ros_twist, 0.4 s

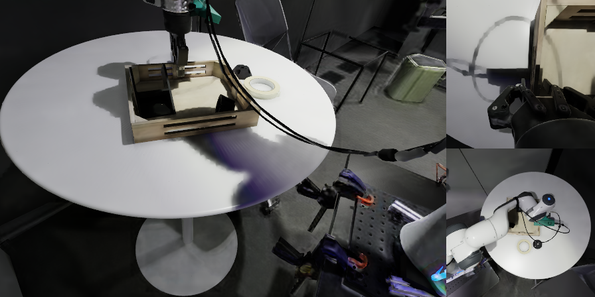R 757 -146 31, 0 0 -100, -74 68 -1, 47. Camera 328 431 384, 29 -67 -69, -88 -47 9

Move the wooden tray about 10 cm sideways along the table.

twist: {linear: {x: -0.001, y: 0.000, z: 0.006}, angular: {x: 0.00, y: 0.00, z: 0.00}}
gripper: {position: 0.046}
